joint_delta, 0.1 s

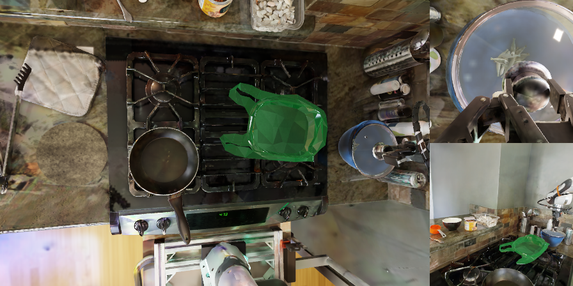R joints -34 21 -18 -99 7 118 -81, 412 -499 157, -2 0 -100, -43 90 1, 44. Camera 452 209 770, -1 -21 -98, 0 -98 21

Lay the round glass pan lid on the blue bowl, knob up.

R492522505517517511491460
